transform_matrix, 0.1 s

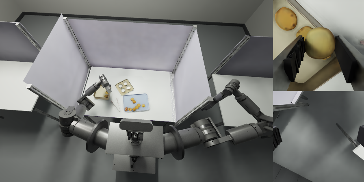R 291 -608 371, 1 0 -100, 64 -77 1, 96. L 518 374 92, 0 -1 -100, -76 -65 0, 36. Camera -146 -4 1428, 46 2 -89, 7 -100 1
right matrix: 0.767 0.642 0.014 0.291 0.642 -0.767 -0.003 -0.608 0.009 0.012 -1.000 0.371; gripper: 0.096
left matrix: 0.649 -0.760 0.001 0.518 -0.760 -0.649 -0.008 0.374 0.007 0.005 -1.000 0.092; gripper: 0.036

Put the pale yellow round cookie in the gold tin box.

left matrix: 0.675 -0.737 0.001 0.527 -0.737 -0.675 0.000 0.432 0.001 -0.001 -1.000 0.069; gripper: 0.033
